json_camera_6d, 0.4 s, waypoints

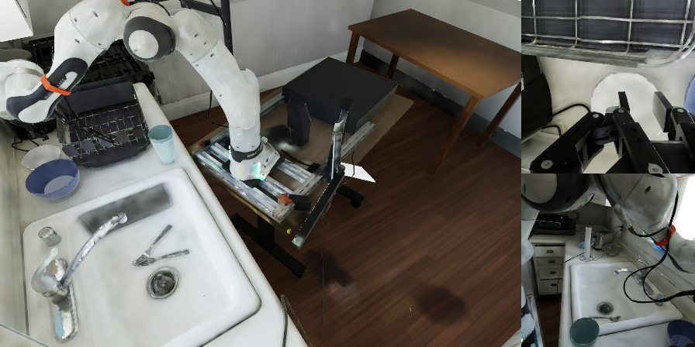R -780 -143 1081, -12 35 93, 44 86 -26, 30. Camera 864, 0 -67 -74
{"arm": {"position": [-0.780, -0.143, 1.081], "rotation": [0.889, -0.377, 0.259, 0.440, 0.858, -0.264], "gripper": 0.030}}

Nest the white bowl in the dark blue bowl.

{"arm": {"position": [-0.843, -0.051, 1.105], "rotation": [0.966, 0.149, 0.212, 0.009, 0.799, -0.602], "gripper": 0.030}}
